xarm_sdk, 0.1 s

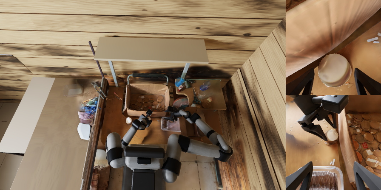R 359 -163 218, 7 80 -59, 100 -8 1, 59. L 357 -17 99, 46 -33 -82, -58 -82 1, 59. Camera -96 -1 1373, 48 3 -88, 4 -100 -1
right.set_servo_cartesian([359.0, -162.6, 218.4, 179.3, -53.8, 86.1])
right.set_gripper_position(561)
left.set_servo_cartesian([357.0, -16.5, 99.1, 179.6, -34.8, -35.1])
left.set_gripper_position(558)

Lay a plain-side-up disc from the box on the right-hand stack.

right.set_servo_cartesian([359.3, -162.7, 218.4, 179.3, -53.8, 86.1])
right.set_gripper_position(568)
left.set_servo_cartesian([356.2, -16.5, 105.7, 179.6, -34.8, -35.1])
left.set_gripper_position(565)
